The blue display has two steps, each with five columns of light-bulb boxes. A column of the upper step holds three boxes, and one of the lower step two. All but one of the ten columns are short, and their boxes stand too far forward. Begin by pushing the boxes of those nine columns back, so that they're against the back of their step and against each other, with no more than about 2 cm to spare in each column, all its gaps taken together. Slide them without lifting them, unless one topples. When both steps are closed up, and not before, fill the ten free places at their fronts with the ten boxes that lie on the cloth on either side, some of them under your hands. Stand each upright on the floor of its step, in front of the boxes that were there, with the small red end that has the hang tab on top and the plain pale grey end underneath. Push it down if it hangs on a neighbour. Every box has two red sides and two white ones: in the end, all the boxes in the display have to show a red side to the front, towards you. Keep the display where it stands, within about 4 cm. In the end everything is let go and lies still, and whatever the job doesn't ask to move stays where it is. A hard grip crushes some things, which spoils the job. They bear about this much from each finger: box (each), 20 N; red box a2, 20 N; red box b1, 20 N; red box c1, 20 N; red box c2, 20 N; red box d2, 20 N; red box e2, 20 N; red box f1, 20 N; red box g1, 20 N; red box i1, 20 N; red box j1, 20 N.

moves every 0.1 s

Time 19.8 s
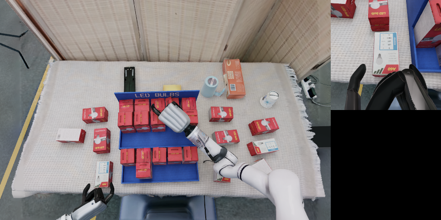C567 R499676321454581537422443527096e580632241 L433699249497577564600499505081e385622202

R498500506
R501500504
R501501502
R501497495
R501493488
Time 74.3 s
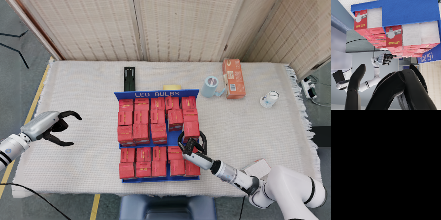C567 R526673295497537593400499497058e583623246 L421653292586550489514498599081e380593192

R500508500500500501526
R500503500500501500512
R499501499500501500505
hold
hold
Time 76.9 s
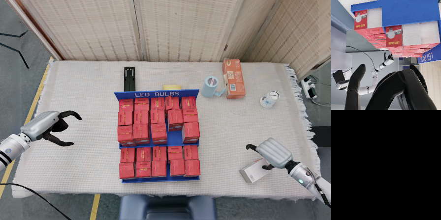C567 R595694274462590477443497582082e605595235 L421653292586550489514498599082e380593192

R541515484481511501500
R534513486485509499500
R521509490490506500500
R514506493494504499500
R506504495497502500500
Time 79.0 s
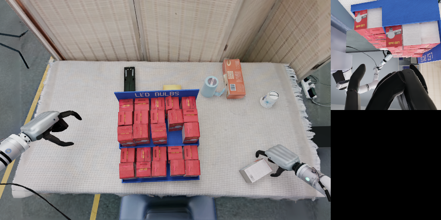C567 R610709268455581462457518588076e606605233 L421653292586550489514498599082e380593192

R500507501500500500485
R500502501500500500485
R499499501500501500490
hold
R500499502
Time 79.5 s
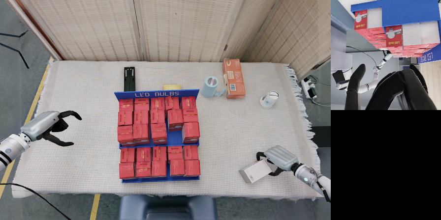C567 R609710268455581462457518588057e606606232 L421653292586550489514498599082e380593192

R501499503
R501499503
R500499502
hold
hold
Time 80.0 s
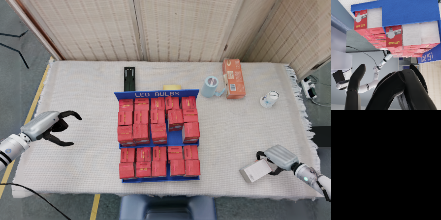C567 R610710268455581462457518589057e606605232 L421653292586550489514498599082e380593192

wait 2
R499496499
R497491498
R493481498506496499500
R490474497511492497500
R487473497520487493487
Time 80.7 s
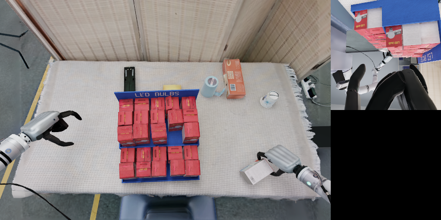C567 R607703267460585466452512587057e607600232 L421653292586550489514498599082e380593192

R487476498528482490487
R485479496530483490487
R485481495531484488490
R483483493531485486490
R484484492531486484490
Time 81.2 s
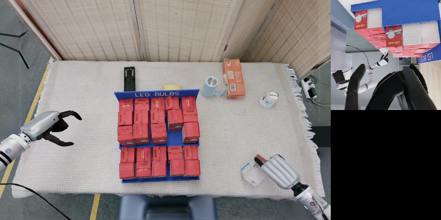C567 R601691267496598518423486562057e613607222 L421653292586550489514498599082e380593192

R484489491530488482490
R484494490530490480490
R485500489528492480490
R486503490526494481490
R488504491521496484490
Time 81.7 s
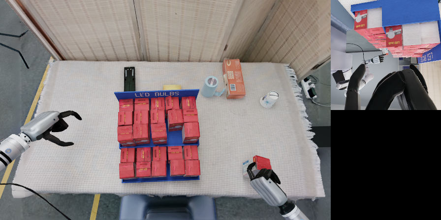C567 R596688264524574563410493543057e613623212 L421653292586550489514498599082e380593192

R489504492516497487490
R492502494511498491490e497515484
R494502496506499495490e499508486
R498502498503500498490
R499501499
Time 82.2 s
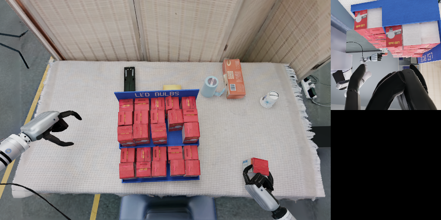C567 R593689262532557576408500539057e611630205 L421653292586550489514498599082e380593192

R498501499
R498500499
R498500499
hold
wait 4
R501504500499500500507
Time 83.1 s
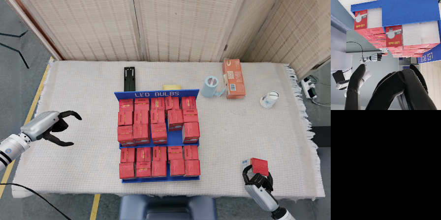C567 R593689262532557576408499539057e611631205 L421653292586550489514498599082e380593192

R502508501
R502513501
R501515501
R500512500500501500537
R500508501500501500537
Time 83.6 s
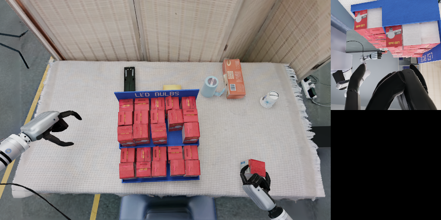C567 R593694262532558575408499539073e608636202 L421653292586550489514498599082e380593192

R501504501500500500518
R501502500500500500505
hold
hold
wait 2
R502496502
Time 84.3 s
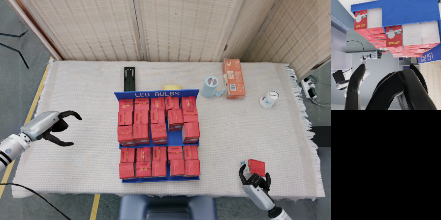C567 R593695262532558575408499540082e608636202 L421653292586550489514498599082e380593192

R503492503
R504487506499500501500
R504485507498501502500
R505483513492507508500
R506484518487512515500
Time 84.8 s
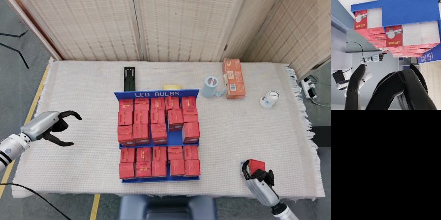C567 R594689266530567568412493546082e612626208 L421653292586550489514498599082e380593192

R509485523484517519500
R510488524481521520500
R509490523481523519500e507452518
R509491522482524517500e503454515
R510495519483526517500
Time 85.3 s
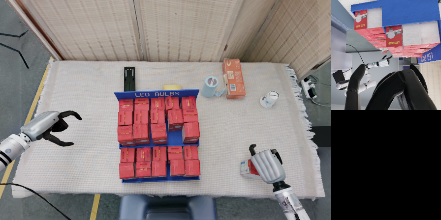C567 R599684277520593531442486581082e615605218 L421653292586550489514498599082e380593192

R511496518484527516500
R511500514485529516500
R511500512487530516500
R510502508489531515500
R510502507491531513500
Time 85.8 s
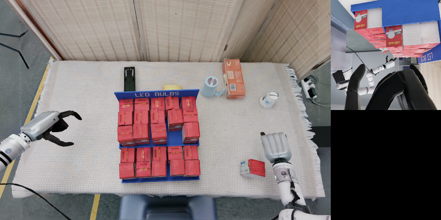C567 R605685283500600502496498600082e610592227 L421653292586550489514498599082e380593192

R507504503492531512500
R506503502494532510500
R503502500496534508500
R501502497497535507500
R498501493498536505500
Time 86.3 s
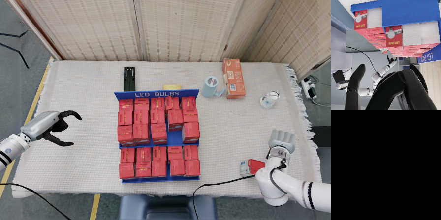C567 R608686283484599499548508587082e602590237 L421653292586550489514498599082e380593192

R496499492499537503500
R491498489500537501500
R489497487501538500500
R485497483501538499500
R483497481501537497500
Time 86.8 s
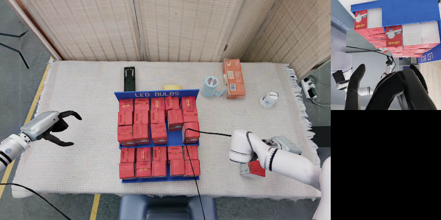C567 R604685276488598513595508530082e587599249 L421653292586550489514498599082e380593192

R480499479500535496500
R479500478500534496500
R480502480500528497500
R482502482500522497500e473508506
R488501488500514497500e480502505
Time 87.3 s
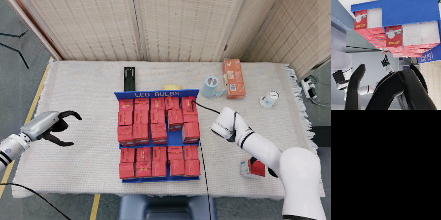C567 R595685266502599517598501479082e573607254 L421653292586550489514498599082e380593192

R493500493500508498500
R497500497501504499500
hold
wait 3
R501503500
R501507500
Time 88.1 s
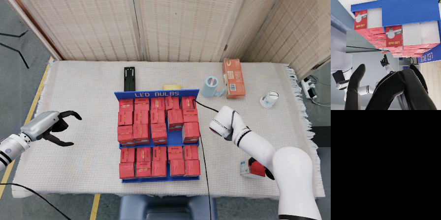C567 R594685265504598517597500474082e571608254 L421653292586550489514498599082e380593192

R501515500
R502521500
R501521500499500499492e486513499
R501518500499500499492e486511499
R500511501500500500482
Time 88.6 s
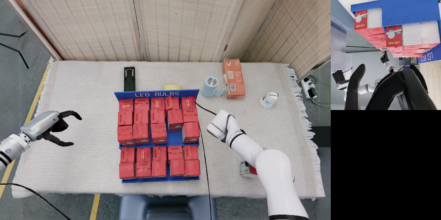C567 R594694265505599517596500474075e566614254 L421653292586550489514498599082e380593192

R500507500500500500485
R501503500500500500485
R501500500500500500489
hold
hold
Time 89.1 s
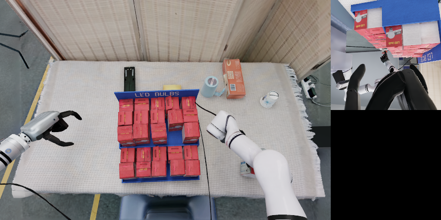C567 R594696265504599517596500473055e565614254 L421653292586550489514498599082e380593192

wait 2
R500496501
R498492501
R496489503501499499500
R494487504501498500500
R493485511502492499487
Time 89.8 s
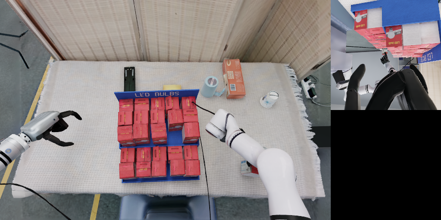C567 R593691266505598517597500476055e566610254 L421653292586550489514498599082e380593192

R494483518504487497487
R491479529508478497487
R490476537512473496490e500465504
R488475540514470498490e502462502
R487475538514469500490
